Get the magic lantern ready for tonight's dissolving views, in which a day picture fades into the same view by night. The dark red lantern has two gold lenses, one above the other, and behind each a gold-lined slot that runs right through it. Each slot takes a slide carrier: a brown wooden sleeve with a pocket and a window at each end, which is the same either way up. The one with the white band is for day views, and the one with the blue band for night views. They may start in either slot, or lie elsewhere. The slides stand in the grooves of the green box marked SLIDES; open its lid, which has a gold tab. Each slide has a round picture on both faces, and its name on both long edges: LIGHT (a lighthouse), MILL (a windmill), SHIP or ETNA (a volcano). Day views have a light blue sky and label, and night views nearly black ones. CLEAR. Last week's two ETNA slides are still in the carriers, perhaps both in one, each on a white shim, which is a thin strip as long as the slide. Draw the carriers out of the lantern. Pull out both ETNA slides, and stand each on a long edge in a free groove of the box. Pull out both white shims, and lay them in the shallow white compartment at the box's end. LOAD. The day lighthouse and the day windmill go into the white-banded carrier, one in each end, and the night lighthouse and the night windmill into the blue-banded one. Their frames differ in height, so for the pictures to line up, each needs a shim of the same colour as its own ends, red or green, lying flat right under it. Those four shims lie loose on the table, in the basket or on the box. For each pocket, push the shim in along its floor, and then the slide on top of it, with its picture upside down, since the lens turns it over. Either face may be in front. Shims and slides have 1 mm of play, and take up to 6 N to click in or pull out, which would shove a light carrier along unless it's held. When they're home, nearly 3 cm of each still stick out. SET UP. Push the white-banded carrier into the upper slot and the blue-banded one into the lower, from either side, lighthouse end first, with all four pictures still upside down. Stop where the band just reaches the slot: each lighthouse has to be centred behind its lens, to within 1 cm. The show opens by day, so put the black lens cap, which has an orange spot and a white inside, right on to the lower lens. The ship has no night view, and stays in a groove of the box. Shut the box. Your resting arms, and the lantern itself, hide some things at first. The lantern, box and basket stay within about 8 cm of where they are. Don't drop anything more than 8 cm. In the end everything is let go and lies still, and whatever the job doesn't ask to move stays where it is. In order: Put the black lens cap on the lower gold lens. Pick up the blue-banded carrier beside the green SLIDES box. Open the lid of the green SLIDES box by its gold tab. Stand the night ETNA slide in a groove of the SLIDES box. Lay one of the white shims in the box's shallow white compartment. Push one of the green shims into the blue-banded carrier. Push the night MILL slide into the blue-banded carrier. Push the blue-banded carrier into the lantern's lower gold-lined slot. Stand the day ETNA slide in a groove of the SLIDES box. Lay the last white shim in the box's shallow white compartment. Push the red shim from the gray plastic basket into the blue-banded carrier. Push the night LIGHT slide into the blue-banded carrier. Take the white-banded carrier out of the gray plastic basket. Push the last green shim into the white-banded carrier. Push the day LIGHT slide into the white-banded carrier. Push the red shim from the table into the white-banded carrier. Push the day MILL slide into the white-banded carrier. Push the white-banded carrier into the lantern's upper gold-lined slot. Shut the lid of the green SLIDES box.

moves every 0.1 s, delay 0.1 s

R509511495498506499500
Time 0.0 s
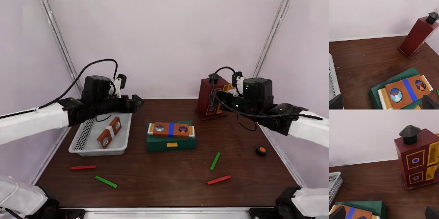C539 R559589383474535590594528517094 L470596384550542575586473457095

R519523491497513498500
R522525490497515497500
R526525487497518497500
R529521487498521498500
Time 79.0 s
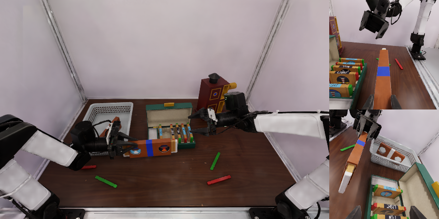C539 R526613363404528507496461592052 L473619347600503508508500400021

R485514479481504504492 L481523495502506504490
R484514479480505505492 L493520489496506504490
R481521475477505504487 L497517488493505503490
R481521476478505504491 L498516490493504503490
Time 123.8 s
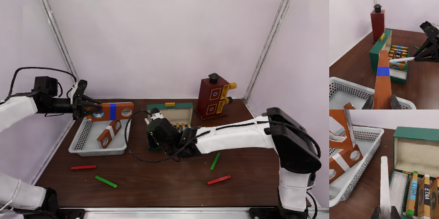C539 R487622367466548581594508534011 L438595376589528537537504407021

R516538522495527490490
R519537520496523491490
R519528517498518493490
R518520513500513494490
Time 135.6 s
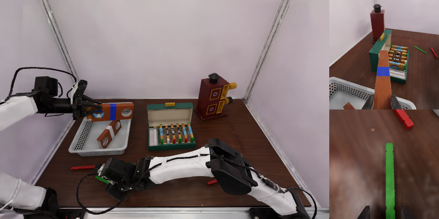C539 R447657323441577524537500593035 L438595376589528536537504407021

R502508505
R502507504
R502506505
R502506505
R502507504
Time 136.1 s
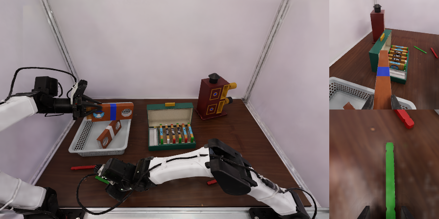C539 R447657323440577524537500593035 L438595376589528536537504407021

R502507503
R503507503
R503505503
R502502502
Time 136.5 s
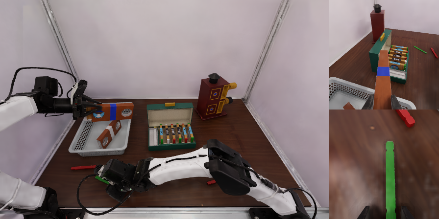C539 R447659323441577524537500593035 L438595376589528536537504407021

R501501502
hold
hold
R501502499
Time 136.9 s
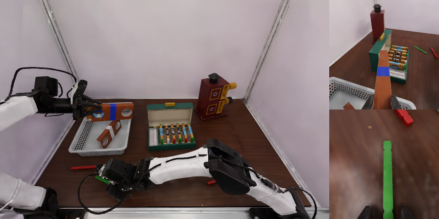C539 R447659324441577524538500593035 L438595376589528536537504407021

R501504499
R501504499
R501503499
R502504499
R502504499
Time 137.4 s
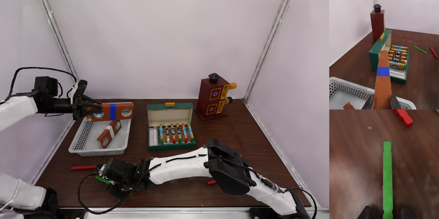C539 R447659324440577524538500593035 L438595376589528536537504407021

R502503499
R502503499
R502504499
R502503499
R502503499
R502503499
R502503499
R502503499
R502503499
R502503499
R502503499500500498465
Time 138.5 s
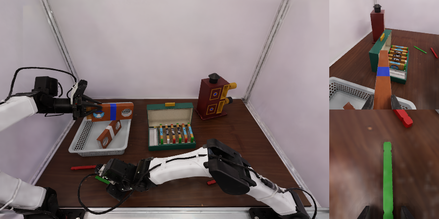C539 R447659324440576524538500593035 L438595376589528536537504407021

R502503500500500498465
R502503500500500498482
R502503500500500498490
R502503500500500498490
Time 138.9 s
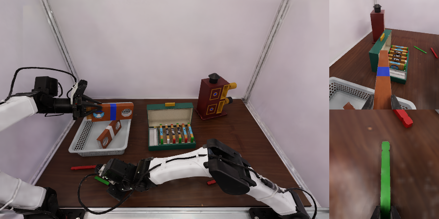C539 R447659324440576524538500593011 L438595376589528536537504407021

R502503500500500498490
R502488499
R502473498500499498490
R502469498
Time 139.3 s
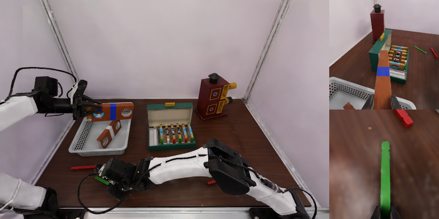C539 R448658324442578524538499593011 L438595376589528536537504407021

R509460503500496501491
R516451507500493504491
R519446509501491505491
R525441513501490507491
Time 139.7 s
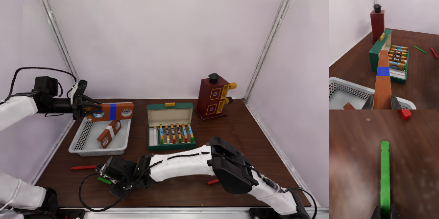C539 R454657324447582521534498594011 L438595376589528536537504407021

R524439516502489510491
R525437516502487512491
R509437512503489515491
R506434512503488517491
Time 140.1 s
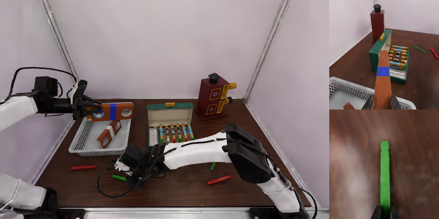C539 R468653329451586515528499596011 L438595376589528536537504407021

R508436511503487517491
R518438512503485515491
R508440511504488516491
R509439513504488516491
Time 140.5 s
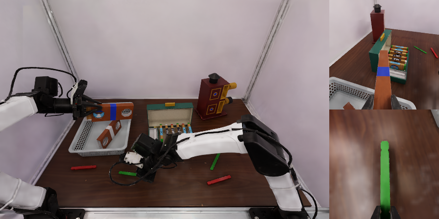C539 R477647332449586509519501598011 L438595376589528536537504407021

R513442511504487515491
R523446511503486513491
R516449509503489513491
R517447512504489513491 L506498491501501497490
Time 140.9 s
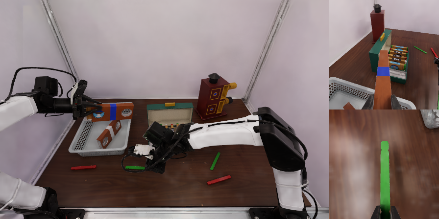C539 R485642336447585504512503599011 L438595376589528536537504407021

R519448510504487513491 L513496483501503494490
R527449510503486512491 L519495474502504491490
R519452508503488512491 L517493477502504492490
R519451510504489513491 L516493476503504492490
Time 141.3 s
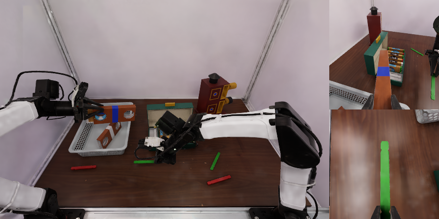C539 R495636340447585499505504600011 L442595370591523534534502406021

R520452509504489513491 L516495476503504493490
R527452511504488512491 L519502470501504493490
R520455509504490512491 L515500476501503494490
R521454510505489512491 L515498477502503494490
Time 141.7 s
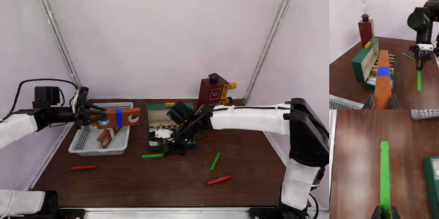C539 R504631345446584495499506600011 L447595362594517529529502404021

R522455507504488512491 L515499478502502494490
R527452508504486512491 L519503473502503493490
R519453508505489513491 L514501480501501495490
R519448510507488514491 L513501480502501495490
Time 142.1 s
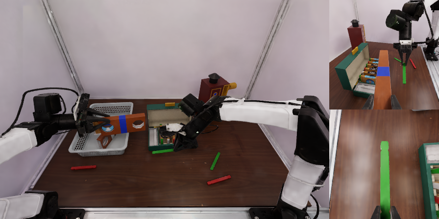C539 R515628348447584489494510599011 L453595353597511523523501403021

R519446509508486514491 L513503479502501495490
R524444511507485515491 L517511471502503495490
R518449510508488514491 L513508480501501497490
R511453512509492514491 L505503495502497498490
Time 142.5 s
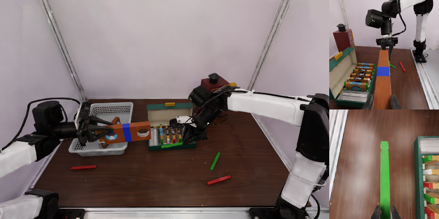C539 R523622353445582484486510599011 L459597342599506514514501401021

R503456512510495513491 L499500507502493499490
R496458510510496513491 L498503510501492500490
R486461509509498513491 L497505510500492500490
R479467505508499512491 L497506509499493500490
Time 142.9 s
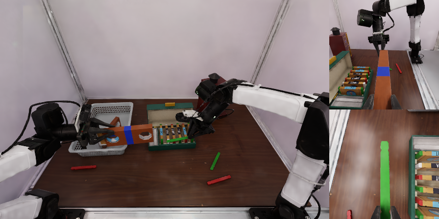C539 R526618355445582485484508598011 L459595342599505515514503401021

R474469502507499512491 L497505508499494500490
R474471502507500511491 L498502505500496500490
R473473502507499511491 L499500504501497500490
R475474504507499511491
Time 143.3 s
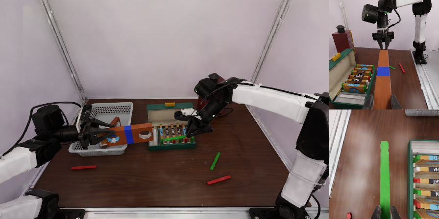C539 R523617354444581485484507598011 L459597344598505519519502402021

R476476505507498510491
R476476505507498510491
R476475504508498510491
R477475503508498510491
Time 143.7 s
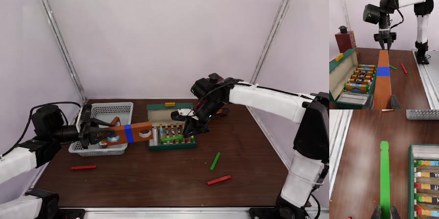C539 R520617353444581484483508598011 L459597344598505520520503402021

R480475504508499510491
R482475507508499510491
R484476508508499510491
R485476508508499510491
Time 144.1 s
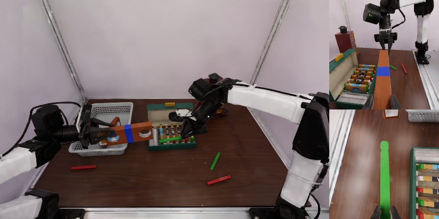C539 R519617353443581484483508598011 L459597344598505520520503402021

R486476507508499510491
R486476507508499510491
R487477506508499509491
R489479504506499508491
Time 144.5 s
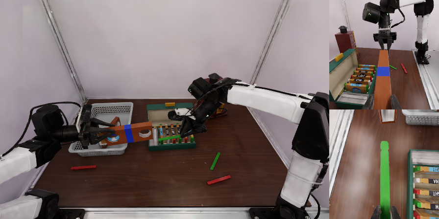C539 R517615354441580486482504598011 L459597344598505520520503402021

R493483502504499506491
R497487500502500505491
R500491498501500503491
R501495497
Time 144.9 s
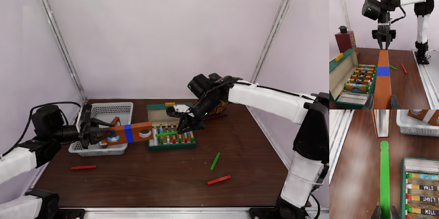C539 R514611355437577490482499598011 L459597344598505520520503402021

R502501498
R502506498
R502507499
R502507499
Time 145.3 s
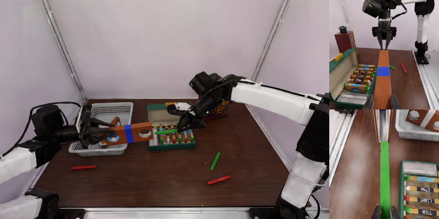C539 R514609355436576490482498598011 L459597344598505520520503402021

R502507499
R502507499
R502507499
R501506499
R501505500
R501504500
R501504500
R501504500
R500503500
R500503500
R500503501
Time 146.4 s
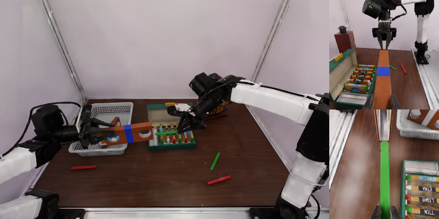C539 R515610355436576489482499598011 L459597344598505520520503402021

hold
hold
hold
hold
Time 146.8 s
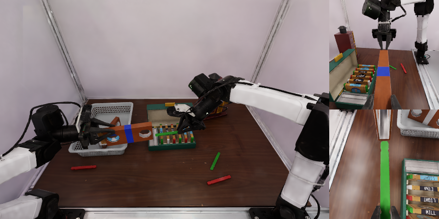C539 R515611355437577489482500598011 L459597344598505520520503402021

hold
R497498500 L500501500
R494498500 L500502501
R494498500 L500502501
R494498500
R495496500
R495494500
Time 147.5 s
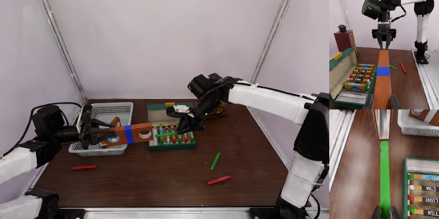C539 R514612354437577488482502598011 L459597344598505520520502402021

R496494500
R496494500
R496494501
R497494502
R498495503
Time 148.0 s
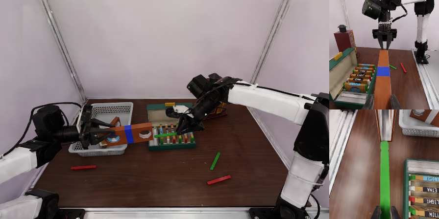C539 R514612354437577487482501598011 L459597344598505520520502402021

R499497503
R500498502
R500499502
R500499502
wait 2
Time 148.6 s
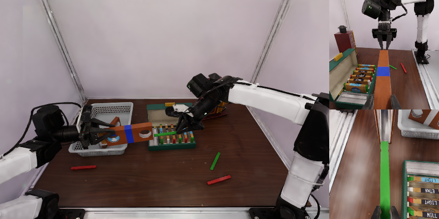C539 R513611354437577488482500598011 L459597344598505520520503402021

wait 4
R498499500
R496499499
R493499499
R492500498499500499491
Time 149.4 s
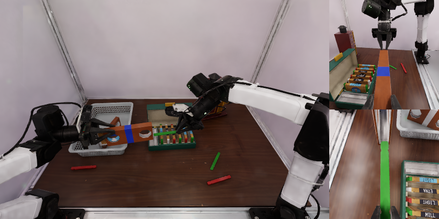C539 R513610354437577489482499598011 L459597344598505520520503402021

R491502498
R491504499499499498490
R495507499
R497507499
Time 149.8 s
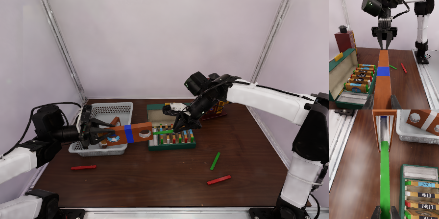C539 R510609354436576489481498598011 L459597344598505520520503402021

R500507499
R501506499
R501506499
R501506499
R501506499
R501505499
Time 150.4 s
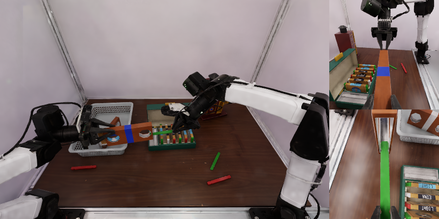C539 R509610354437577489481499598011 L459597344598505520520503402021

R501503499
hold
hold
hold
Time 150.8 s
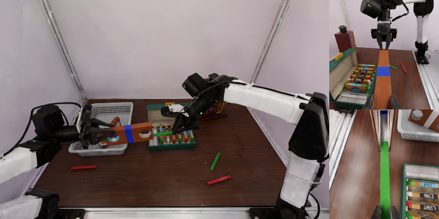C539 R510611354438577488481500598011 L459597344598505520520503402021

R497500499500500501490
R494501500500500502490
R492502500501500503490
R491502501501501503490
R490504501
R490506500
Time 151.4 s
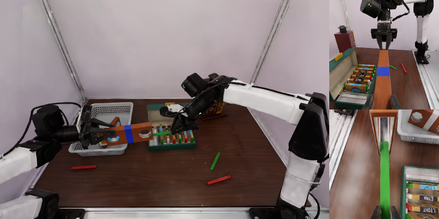C539 R508610354437576489481499598011 L459597344598505520520503402021

R492508500
R492509500
R491509500
R491508500
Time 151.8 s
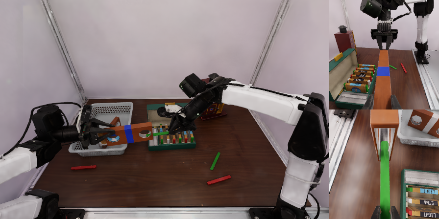C539 R505611353436576489481498598011 L459597344598505520520503402021

R490508500
R490506501
R490504501
R489502501
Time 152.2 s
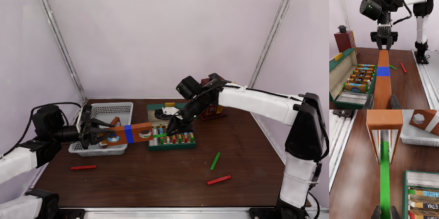C539 R503613352437577488481499598011 L459597344598505520519502402021

R488502501
R488501501
R488501501500500501490
R489501501
